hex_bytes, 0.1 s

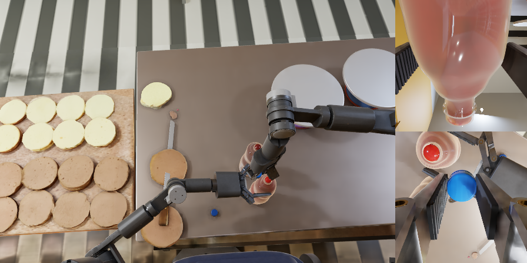R 181 976 287, 0 100 0, -86 0 -51, 26. L 239 1108 289, 98 18 7, -7 0 100, 72. Camera 1326, -1 91 41, 100 1 0

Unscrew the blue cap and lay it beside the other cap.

800800800800800800FFF800800800800800800000
